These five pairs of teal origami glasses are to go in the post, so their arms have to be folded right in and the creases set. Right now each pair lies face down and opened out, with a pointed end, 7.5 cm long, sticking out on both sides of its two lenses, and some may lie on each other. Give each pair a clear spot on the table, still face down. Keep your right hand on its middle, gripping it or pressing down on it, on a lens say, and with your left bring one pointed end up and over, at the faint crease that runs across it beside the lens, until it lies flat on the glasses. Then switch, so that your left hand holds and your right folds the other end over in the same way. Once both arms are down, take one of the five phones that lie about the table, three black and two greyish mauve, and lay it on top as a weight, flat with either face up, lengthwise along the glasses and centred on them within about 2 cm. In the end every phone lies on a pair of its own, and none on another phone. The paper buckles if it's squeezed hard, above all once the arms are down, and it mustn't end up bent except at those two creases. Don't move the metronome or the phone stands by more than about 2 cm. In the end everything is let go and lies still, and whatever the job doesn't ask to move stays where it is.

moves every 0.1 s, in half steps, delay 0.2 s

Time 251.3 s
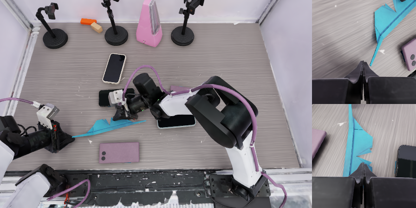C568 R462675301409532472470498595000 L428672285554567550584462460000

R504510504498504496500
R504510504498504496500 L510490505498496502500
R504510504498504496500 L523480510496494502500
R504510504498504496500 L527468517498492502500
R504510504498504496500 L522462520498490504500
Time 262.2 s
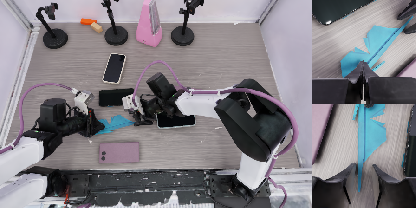C568 R482676300418553478473498596031 L454675298559565548580459456000

R507504493 L481510510499490512500
R507508493496500496474 L481510510499490512500
R507510493496500496474 L481510510499490512500
R507510493496500496482 L481510510499490512500
R507510495496500496500 L481510508499490512500
R504496502500500480500 L481510508499490512500
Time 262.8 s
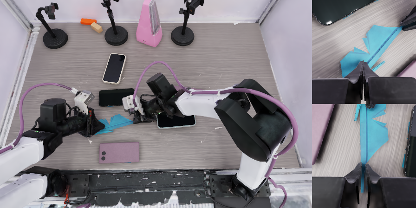C568 R482676299418553478473498596008 L454675298559565548580459456000

R499484508505500466500 L481510508499490512500
R497480510513502453500 L481510508499490512500
R499478508517504447500 L481510508499490512500
R499478506521506450500 L481510508499490512500
R500478504525508452500 L481510508499490512500
